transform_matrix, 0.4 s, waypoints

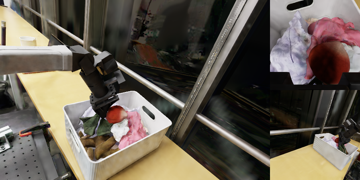R 521 2 167, 50 -18 -85, -33 -94 0, 29. Camera 281 -387 560, 62 62 -49, 77 -60 22
matrix: 0.798 -0.334 0.502 0.521 -0.280 -0.943 -0.182 0.002 0.534 0.005 -0.845 0.167; gripper: 0.029

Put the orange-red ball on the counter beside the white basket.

matrix: 0.736 -0.329 0.592 0.485 -0.253 -0.944 -0.210 0.004 0.628 0.005 -0.778 0.255; gripper: 0.000
